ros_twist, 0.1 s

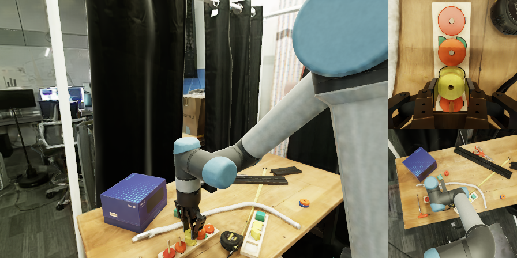R 479 104 58, -1 0 -100, -100 8 1, 33. Camera 53 473 536, 71 -66 -25, -69 -73 -3

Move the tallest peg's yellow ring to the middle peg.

twist: {linear: {x: 0.001, y: 0.000, z: -0.009}, angular: {x: 0.00, y: 0.00, z: 0.00}}
gripper: {position: 0.000}
